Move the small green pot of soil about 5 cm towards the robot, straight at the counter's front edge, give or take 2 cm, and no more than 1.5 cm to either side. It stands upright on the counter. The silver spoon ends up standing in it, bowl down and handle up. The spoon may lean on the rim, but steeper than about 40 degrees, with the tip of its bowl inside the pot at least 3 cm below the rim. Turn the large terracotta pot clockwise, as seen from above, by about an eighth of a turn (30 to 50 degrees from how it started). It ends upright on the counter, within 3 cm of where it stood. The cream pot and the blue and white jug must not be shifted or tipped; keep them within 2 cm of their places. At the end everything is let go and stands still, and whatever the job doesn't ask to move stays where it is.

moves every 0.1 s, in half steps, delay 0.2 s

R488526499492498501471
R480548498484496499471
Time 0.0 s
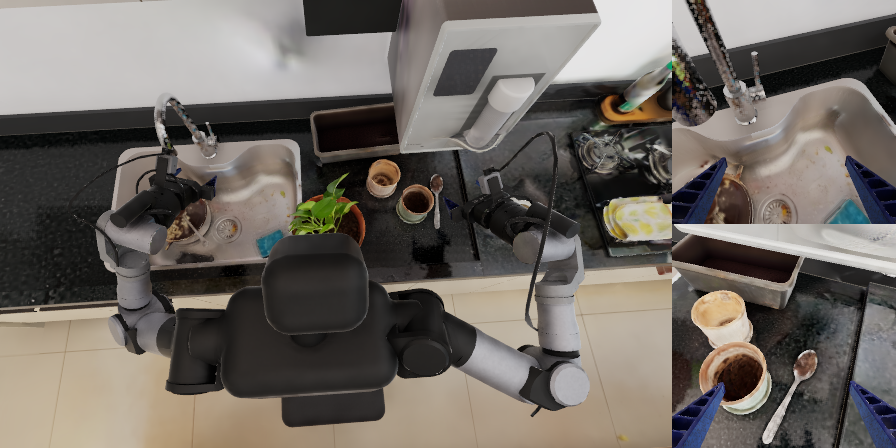C573 R584718345464558573589499545098e606686231 L403717357518556581598501478103e379720257

R480552498484496499483
R490528499490498499500
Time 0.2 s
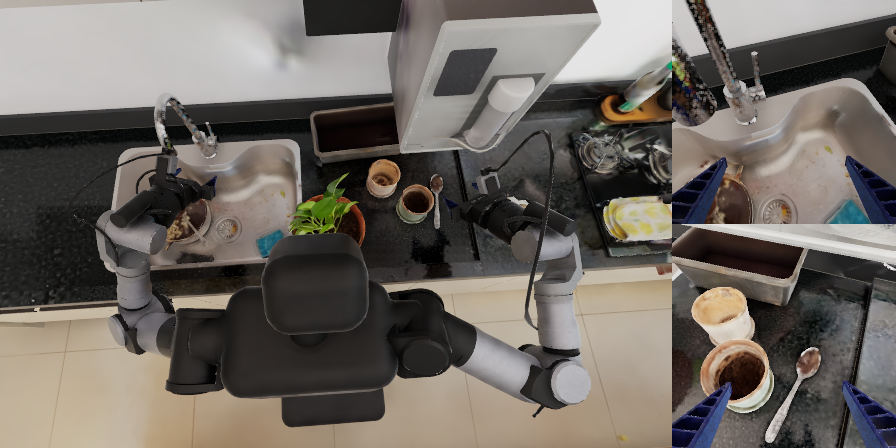C573 R581723344463562569589502546077e607685233 L403717357518556581598501478103e379720257

R492524499492498499471
R490526501492498499471
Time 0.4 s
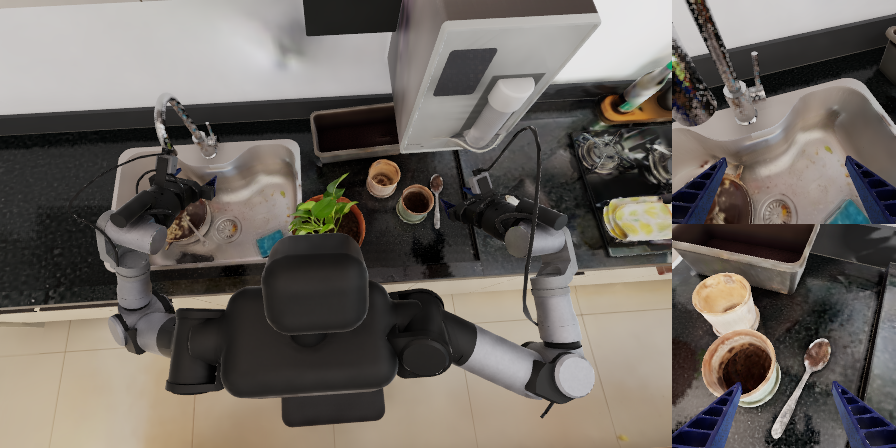C573 R580725344463564567588503547076e608684234 L403717357518556581598501478103e379720257

R490526499492498501482
R492518501494498500500
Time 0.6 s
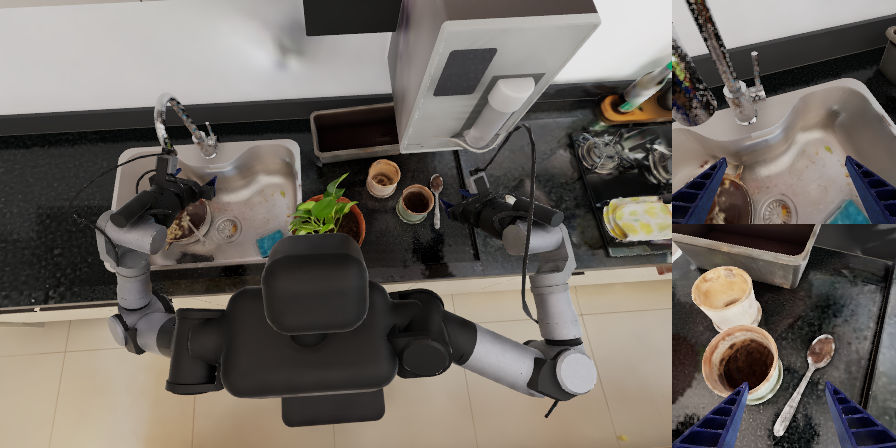C573 R579728344462567564588504547050e608683235 L403717357518556581598501478103e379720257

R494516500
R494512500496500500500
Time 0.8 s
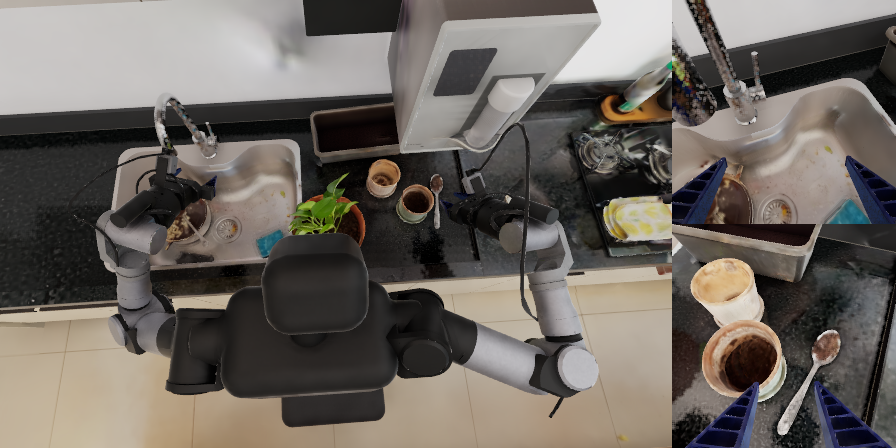C573 R578730344462568563588505548047e608682236 L403717357518556581598501478103e379720257

R496512500
R496510500496498498500
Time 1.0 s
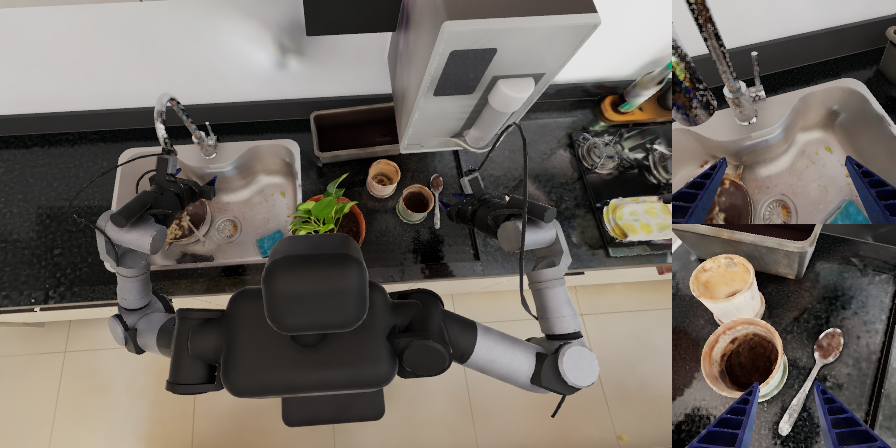C573 R578731344462569562588506548047e609682237 L403717357518556581598501478103e379720257

R496510500
R496508500496500500500
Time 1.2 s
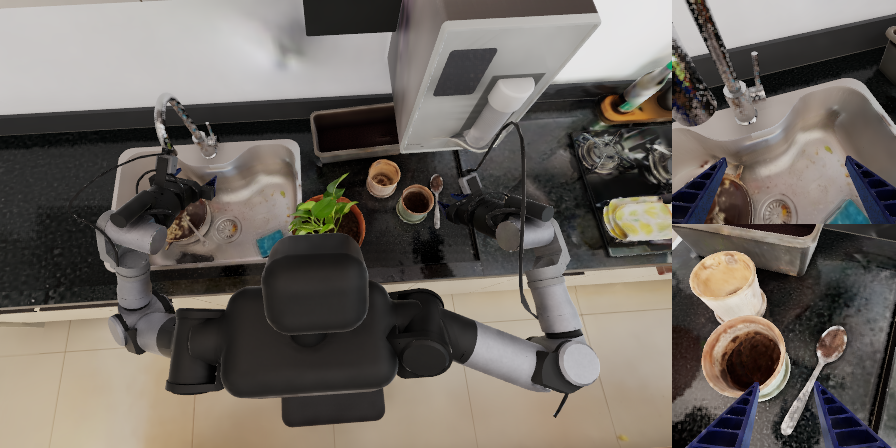C573 R577733344462570561587506548047e609681238 L403717357518556581598501478103e379720257

R498508500
hold
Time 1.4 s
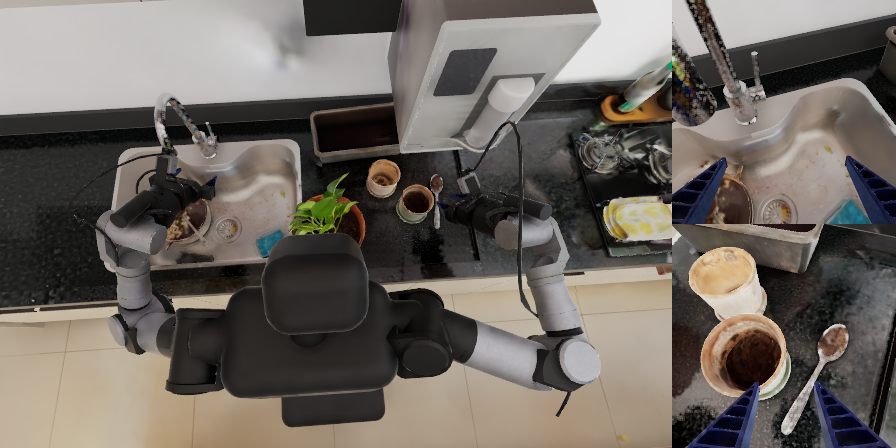C573 R577733344462570560587507548047e609681239 L403717357518556581598501478103e379720257

hold
hold
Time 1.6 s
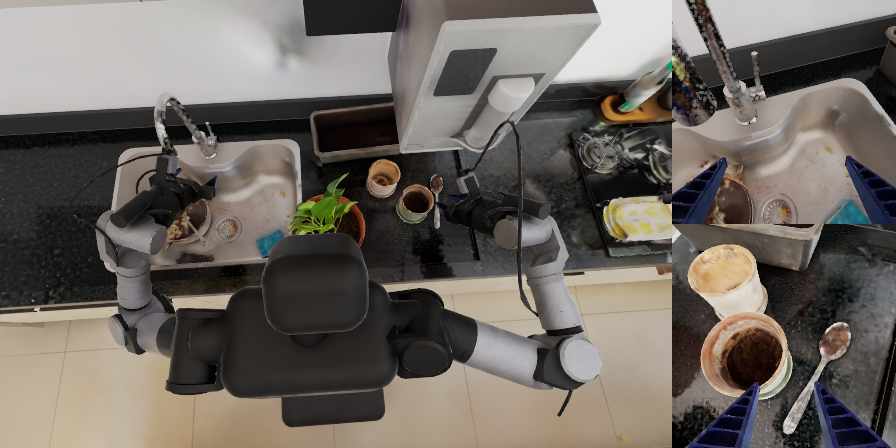C573 R577734344461571559587507548047e609681239 L403717357518556581598501478103e379720257

hold
R487520519500500500489
R478536532500500500489
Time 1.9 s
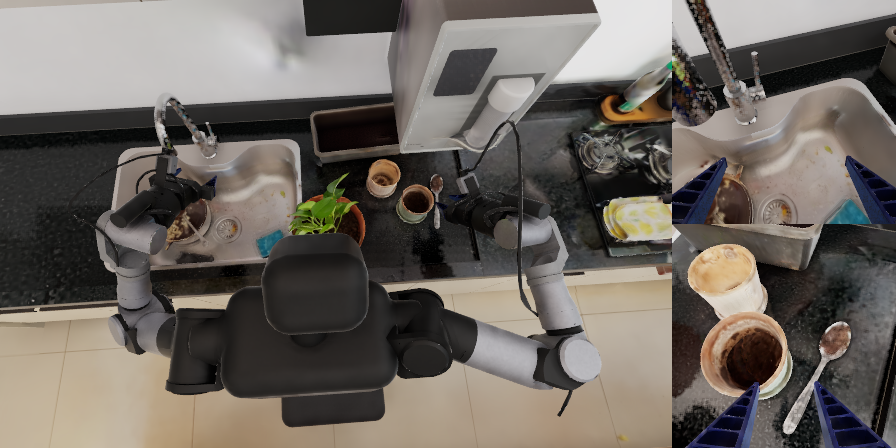C573 R577734344461571559587507548047e609680240 L403717357518556581598501478103e379720257

R476540528500498500493
R484532523
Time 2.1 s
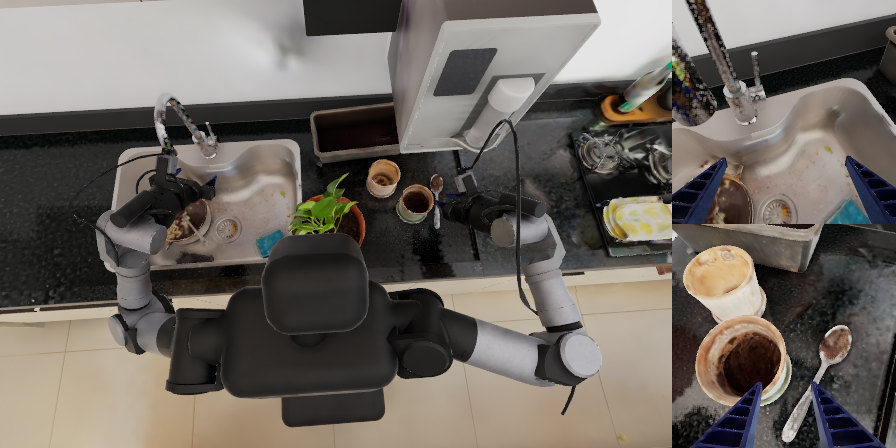C573 R575737348462570560587507548037e610680242 L403717357518556581598501478103e379720257

R489522515
R491518513498500500495
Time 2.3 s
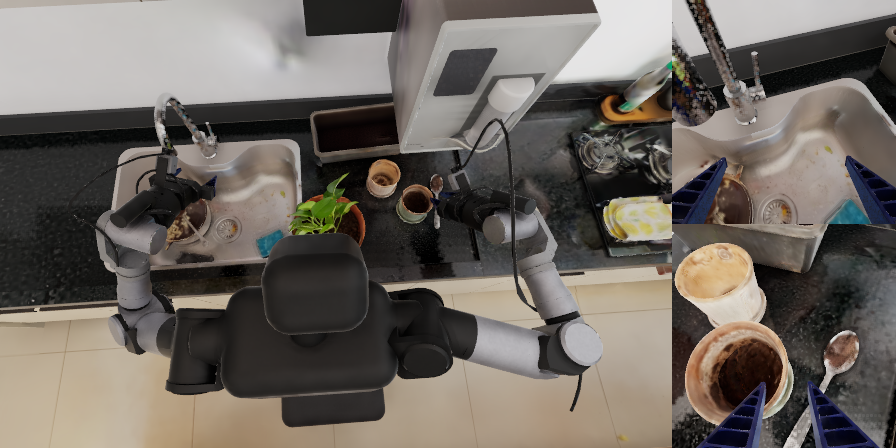C573 R573740350461570560587507549036e610679245 L403717357518556581598501478103e379720257

R491518513498500500495
R493514511
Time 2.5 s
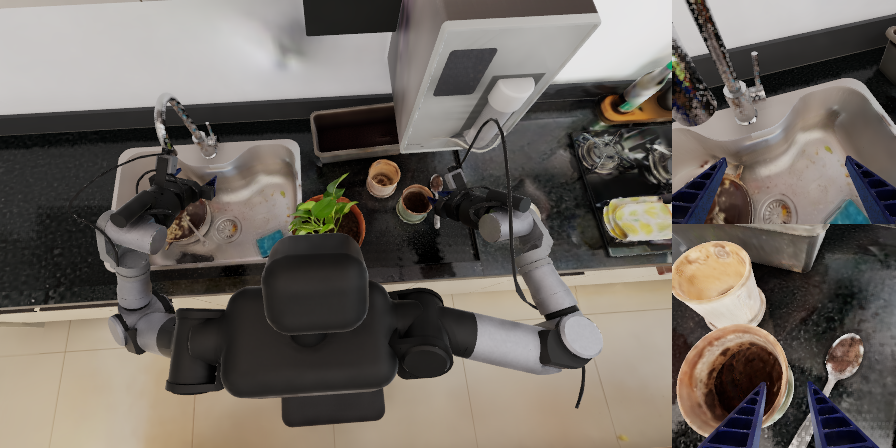C573 R572743352461570559587507549033e611678248 L403717357518556581598501478103e379720257

R495512508
R497510508
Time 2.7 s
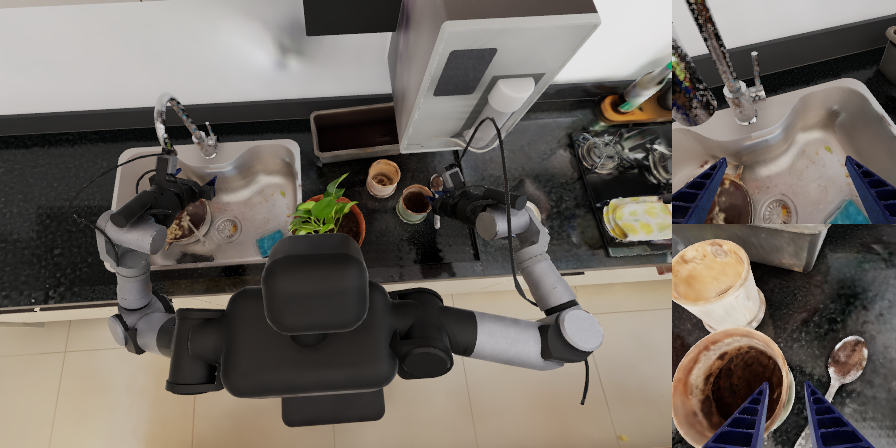C573 R571744352461571559587507549031e611677250 L403717357518556581598501478103e379720257

R496508506
R496508506
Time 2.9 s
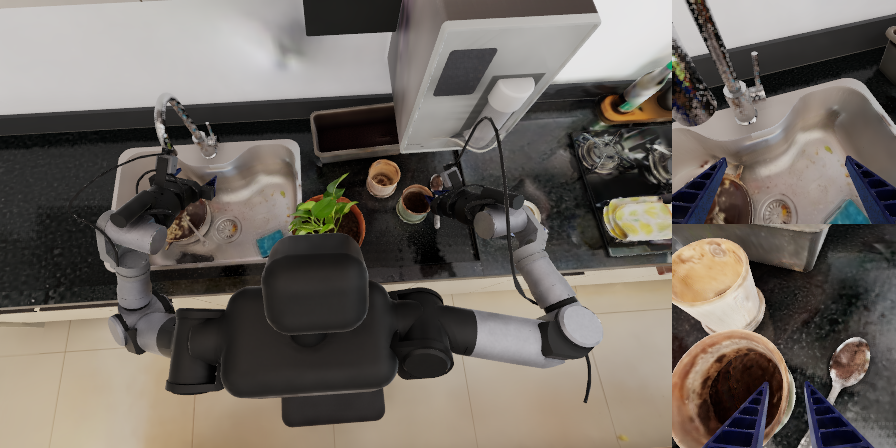C573 R570745353461571559587507549031e611677251 L403717357518556581598501478103e379720257

R496508506
R496508506
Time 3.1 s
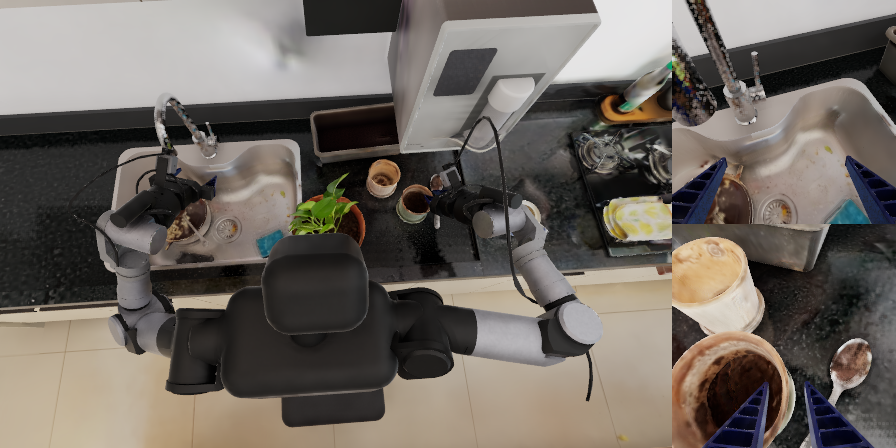C573 R570745354461571559587507549031e611676252 L403717357518556581598501478103e379720257

R498506504
R500502500500500500469
